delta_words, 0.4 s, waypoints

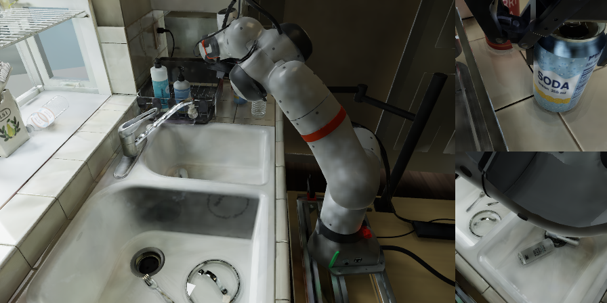R 57 571 1265, 17 95 25, 83 0 -55, 67. Camera 657, 0 60 80, 100 0 0

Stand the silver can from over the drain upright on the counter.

R left 1 near 2 tipaway 0 open 20
